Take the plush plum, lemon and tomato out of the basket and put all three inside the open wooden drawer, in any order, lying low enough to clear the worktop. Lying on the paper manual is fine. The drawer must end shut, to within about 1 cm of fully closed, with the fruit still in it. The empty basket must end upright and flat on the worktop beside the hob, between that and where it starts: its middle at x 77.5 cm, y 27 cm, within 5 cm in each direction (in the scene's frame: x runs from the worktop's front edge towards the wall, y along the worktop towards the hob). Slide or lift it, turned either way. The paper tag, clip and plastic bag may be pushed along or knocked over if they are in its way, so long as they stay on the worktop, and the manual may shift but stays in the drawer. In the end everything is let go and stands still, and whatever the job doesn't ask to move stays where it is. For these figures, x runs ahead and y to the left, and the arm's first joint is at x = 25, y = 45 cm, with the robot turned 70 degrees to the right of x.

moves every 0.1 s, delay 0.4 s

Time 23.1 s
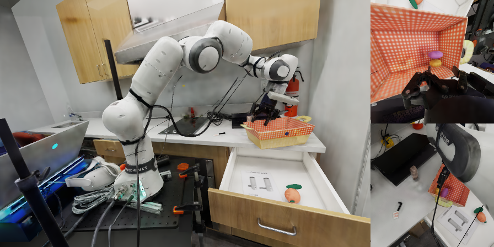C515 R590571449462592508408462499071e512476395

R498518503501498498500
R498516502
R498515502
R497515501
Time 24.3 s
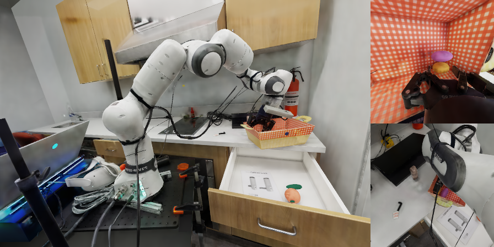C515 R587586453462592509408462497071e513479396

R502506498
R501505498
R501503498
hold
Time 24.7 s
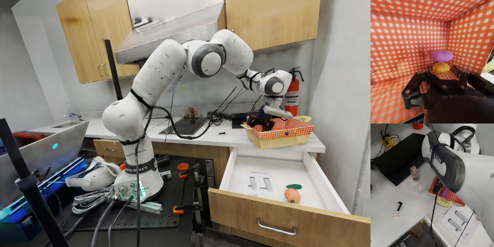C515 R587587453462592509407462497071e513479396

hold
hold
hold
hold
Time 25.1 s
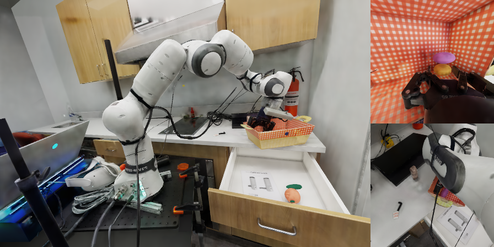C515 R587588452463592509407463497071e513479395

hold
hold
hold
R499499500500500500460
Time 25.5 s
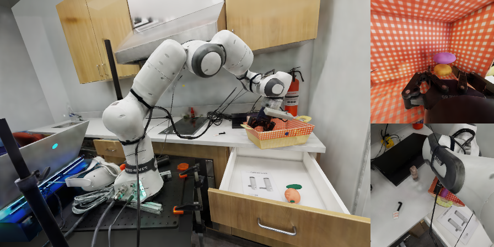C515 R587588452463593509407463496071e513479396

R499498500500500500460
R499499500500500501460
R499499500500500501460
R499499500500500501460
R499499500500500501460
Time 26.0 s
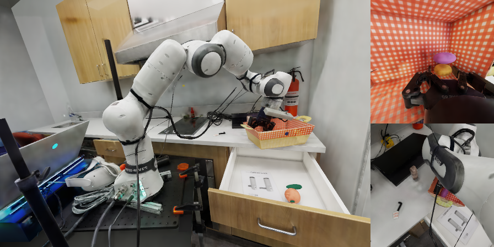C515 R587588452463593509407464496064e513479396

R499499500500500501460
R499499500500500501460
hold
hold
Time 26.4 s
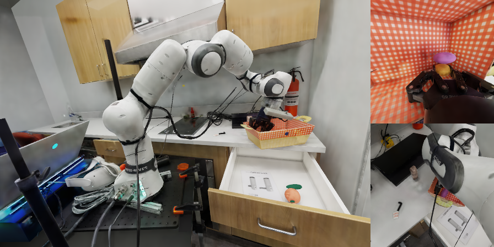C515 R587588452463593509407464496044e513479396

hold
hold
R502492501
R504484500
R507464499
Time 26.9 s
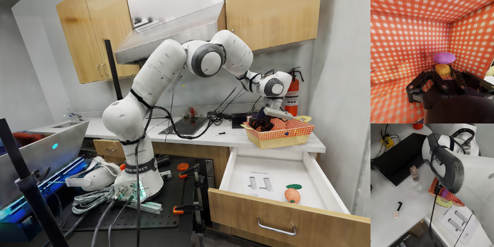C515 R587588452463593508407463496044e513479396

R509447497
R506432494500504497490
R503425491499508496490
R494428482498511495490
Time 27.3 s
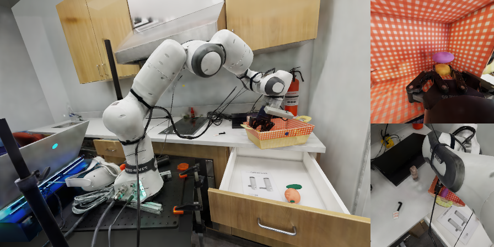C515 R587586452462592508407463496044e513479396

R487434473497514495490
R479455464497514496490
R472473457497514497490
R470488457497513497490
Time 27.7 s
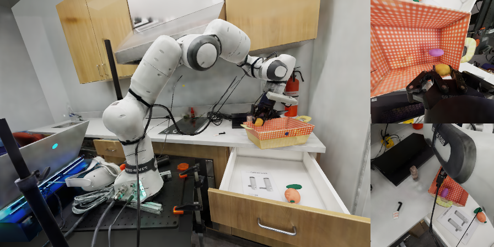C515 R590566451465593510406465499044e509472395

R469500457497513496490
R469506457497512495490
R469508458496512495490
R469509456496511495490
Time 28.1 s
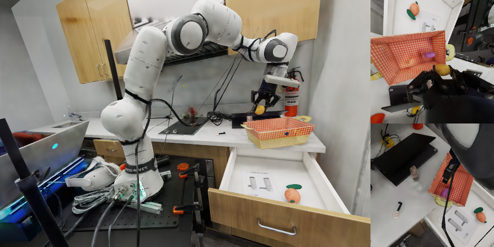C515 R588549441470595513406469510044e499461391

R469508456497510495490
R470508457497509495490
R470512457497509494490
R471516457497510494490
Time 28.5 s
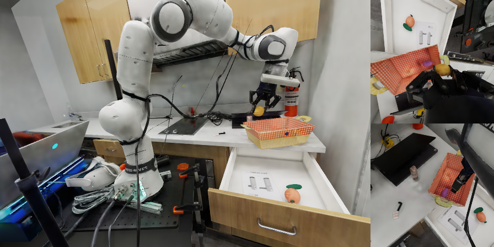C515 R581549429473595514406471520044e488452388

R471518460497510494490
R472525462497510494490
R474530464497510493490
R476533467497510493490
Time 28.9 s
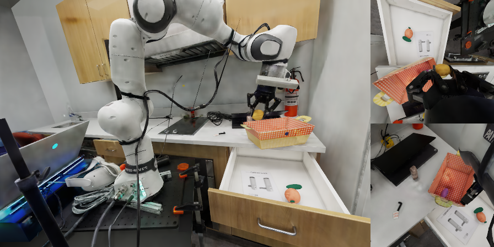C515 R575550417477596514408474530044e478446387

R478539471497510494490
R480543475497510494490
R483543480497510494490
R486546485496510495490
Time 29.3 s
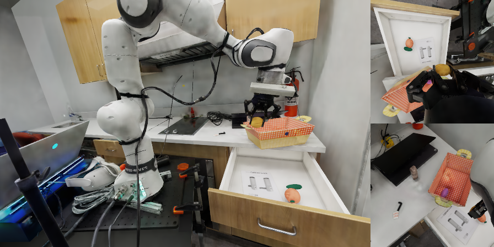C515 R569556406483597515411478540044e471443387

R488548489496510495490
R491548492497510496490
R494551494497510496490
R496554496497510496490
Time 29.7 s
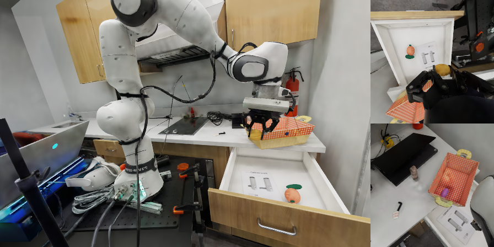C515 R565567399489598515414483548044e469442386

R498553497497509497490
R498554498497508497490
R498555499496508497490
R499553500496507496490
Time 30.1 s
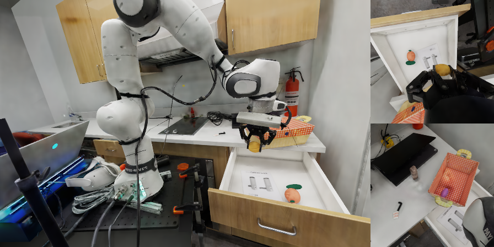C515 R563580396494599514418487556044e472444385

R498554501497507496490
R498554502497508496490
R498550503498507497490
R498548504498506497490
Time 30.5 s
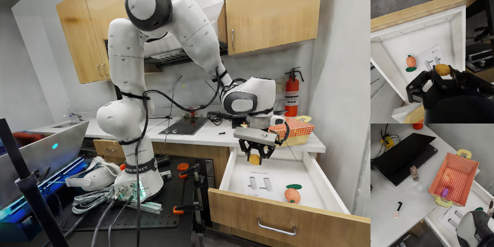C515 R562594395498599513423491563044e480447382

R499543505499504498490
R500538506499503498490
R501527507
R503523507
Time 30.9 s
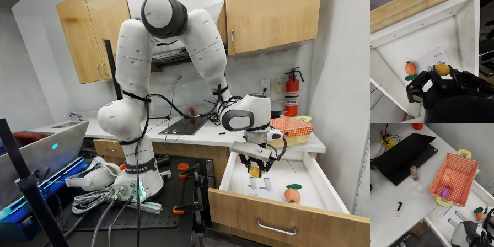C515 R562608393502599510428494569044e490453380

R503520507
R503519507
R502518508
R502517508
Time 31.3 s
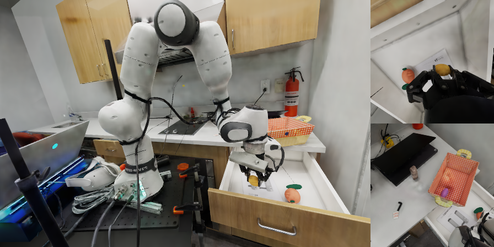C515 R561618393503600509431495572044e497459380

R502515508
R502514508
R501514508
R501513509
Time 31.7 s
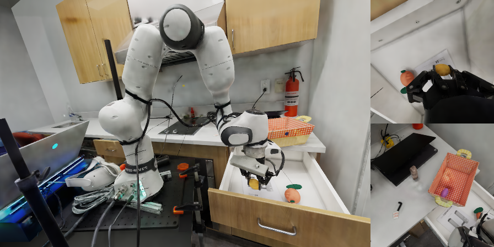C515 R561622392503600509431496572044e500462380

R501511509
R501509509
R501507509
R501505509
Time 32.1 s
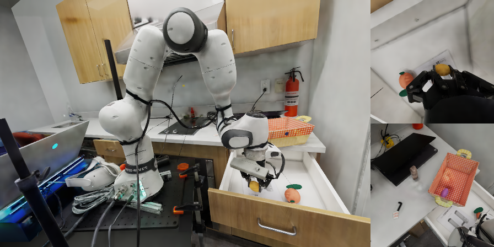C515 R562625392503600509431496572044e502464380

R501505509
R500505509
R499504508
R499503506
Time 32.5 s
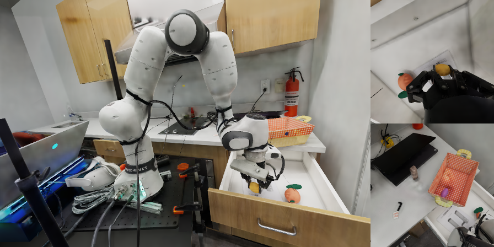C515 R562626392503600509431496572044e503465380

R499501505
R500499503
R500498502
hold
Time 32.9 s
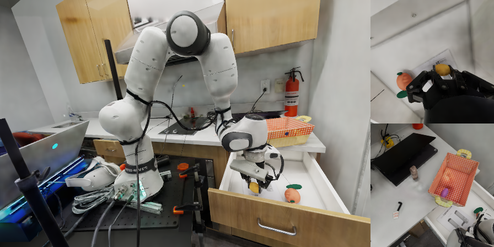C515 R562627394504600509431497572044e504466380

hold
R500499498
R499499498
R499499499
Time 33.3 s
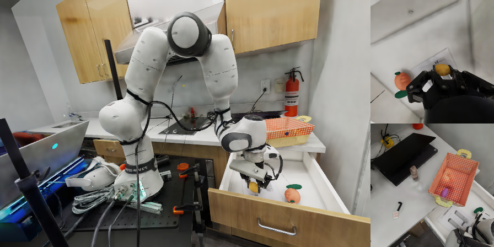C515 R562628395504600509431496572044e504466380

hold
hold
R499491500500500500528
R499483500500500500528
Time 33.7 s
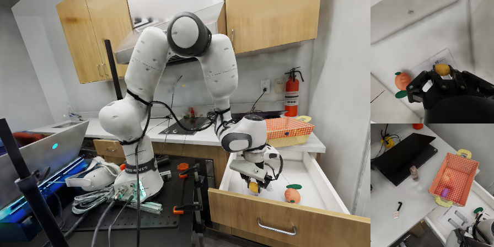C515 R562628395504599509431496572044e504466380

R499461499500500500528
R497442499500500501527
R494426499500505502518
R492416499501510504508
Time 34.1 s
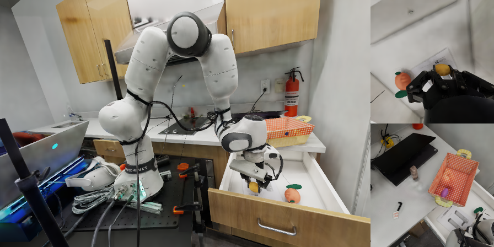C515 R562627395505599509431496572045e503465379

R490413500502515505484
R489413502503517505484
R489415504503518505485
R489417506504518505500
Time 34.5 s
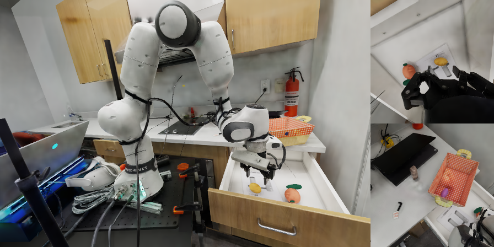C515 R565614395506599510432496573072e495458379

R492419510505519505500
R496420515505521505500
R505426525506522505500
R511432534507523505500
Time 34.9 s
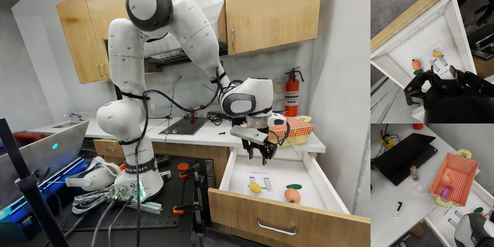C515 R566589395504599511445492583056e477446383

R517449542507520504500
R520464546507518504500
R520476546507515504500
R522487548507513505500
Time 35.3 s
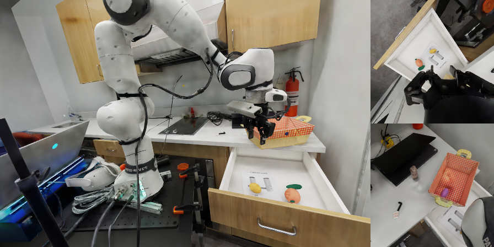C515 R566567397502599513463489592056e463441388

R525495549507512505500
R526500549507511505500
R527503549506511505500
R526504545506510505500
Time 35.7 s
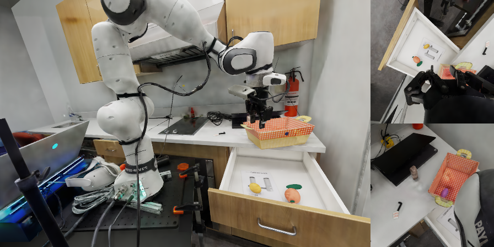C515 R571555407504599515480486597056e460440390

R524503540505509504500
R521503531504507504500
R518503526503505503500
R516502522502504503500
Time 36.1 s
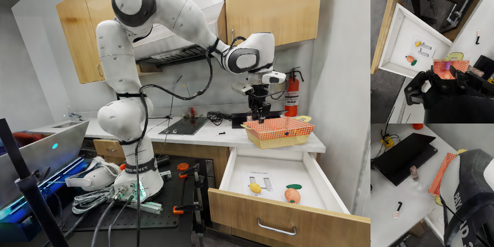C515 R577554420503598519492481598056e466441390

R514502521502504502500
R512502519502503502500
R510502518502503502500
R509502516501502502500
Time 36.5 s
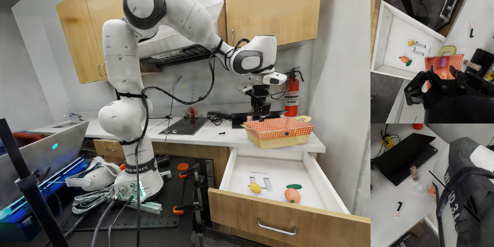C515 R582555427503598522500478598056e472443390

R509502515501502502500
R509501516501502502500
R508501515502502502500
R506502512
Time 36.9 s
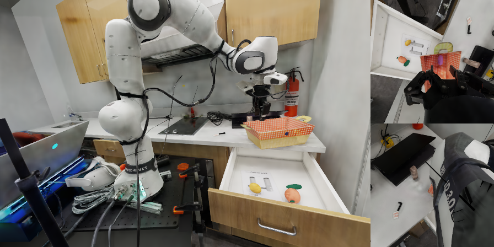C515 R584555431503597522503478597056e475445390

R505502510
R504502509
R503501508
R503501508
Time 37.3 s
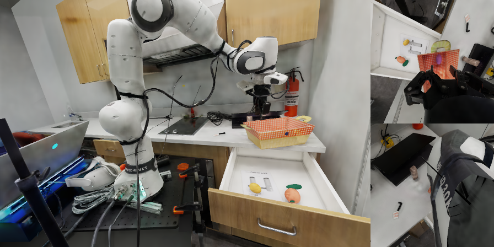C515 R586555433503597523506477597056e476445390

R502501507
R501501505
R500500502
hold
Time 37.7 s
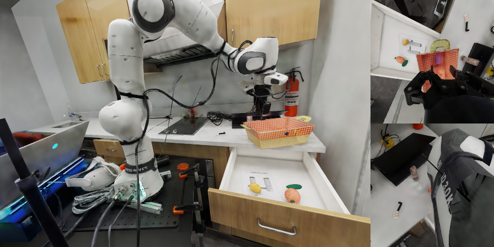C515 R587555434503597523506477597056e477446390

hold
hold
hold
hold
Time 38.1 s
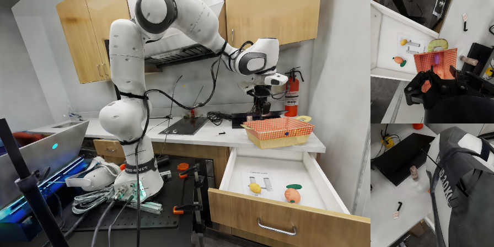C515 R587555436502597524506476597056e478446390

hold
hold
R499507501
R500514503
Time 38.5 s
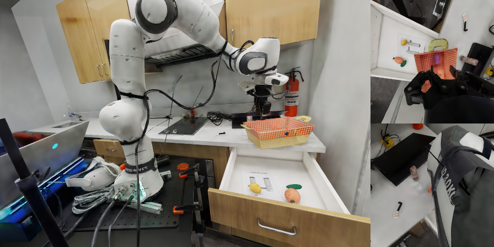C515 R587555435501597524506476597056e479446390

R501528505502499499500
R503541507503498499500
R505543507503498498500
R506547508504497498500
R506547509504497498500
R506540508504497497500
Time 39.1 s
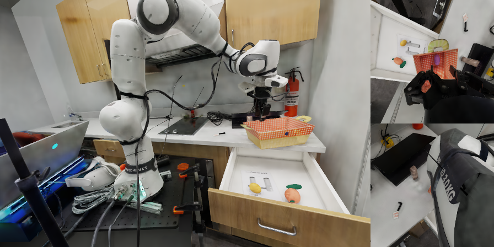C515 R587559436500597524506476597056e481447390

R505536509504497497500
R504531509503498497500
R504526509502498497500
R503520507502498497500
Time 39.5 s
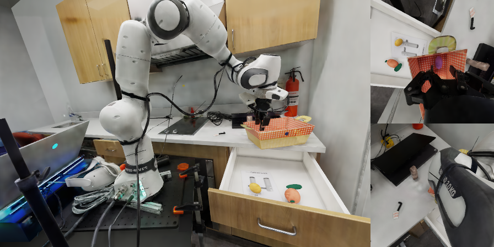C515 R588572438499596527505474596056e487451389

R503516506501498497500
R504514504501499497500
R504512504501499497500
R504512504501499497500
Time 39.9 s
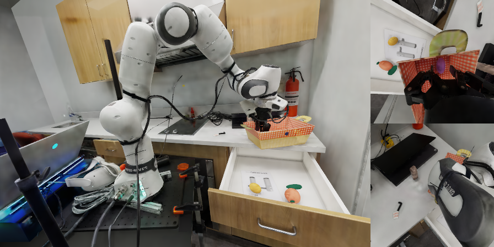C515 R588581440499596528504472596056e493455389

R504511503501499497500
R504511503500499497500
R504511503500499497500
R505508502500498497500
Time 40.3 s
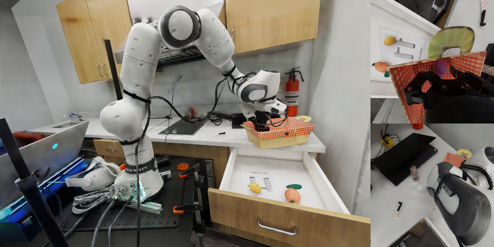C515 R588585442499596529504471596056e495457389

R505506502500498497500
R505503501500499497500
R506502500500499497500
R506502500500499497500
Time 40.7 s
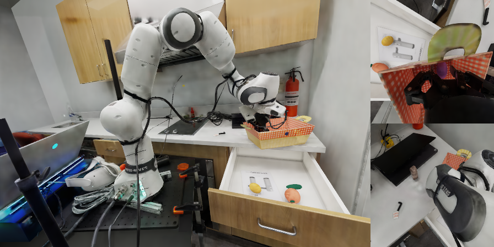C515 R588587443499596529504471596056e496458389

R505502500500499497500
R504502500500498497500
R502502500
hold
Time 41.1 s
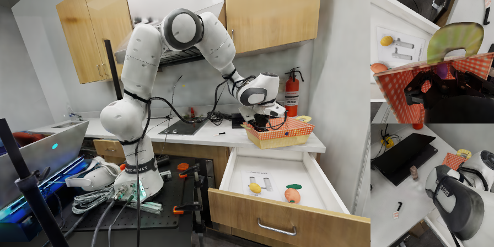C515 R588588443499596529504471596056e497458390

hold
hold
hold
hold
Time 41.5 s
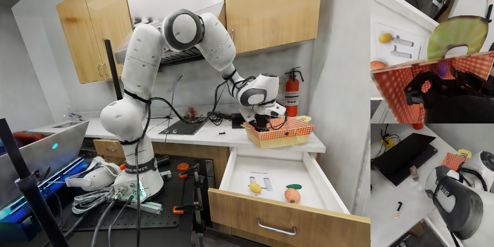C515 R589589443501596530502470596056e497459390

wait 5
R499499499500501500460
R499499499500501500460
R499499500500501501460
R499499500500501501460
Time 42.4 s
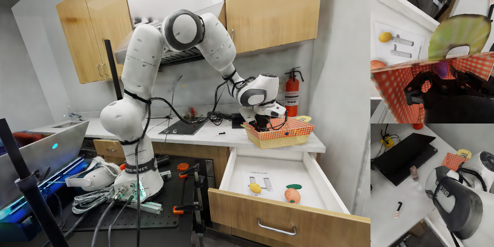C515 R589589443501596529502471596056e497459390

R499499500500501501467
R499499500500501501477
R499499500500501501479
R499499500500501501479
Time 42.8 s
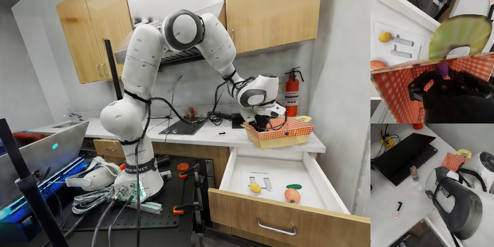C515 R589589443502596529502471596028e497459390

R499499500500500501479
hold
hold
hold
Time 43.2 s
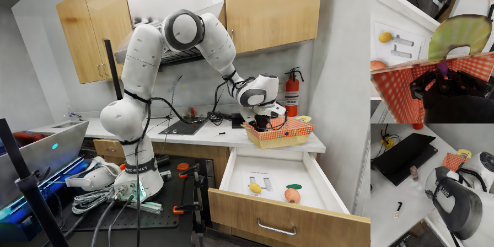C515 R589589443502596529502471596022e497459390

hold
R500490498
R501482497
R501461494
R500443491
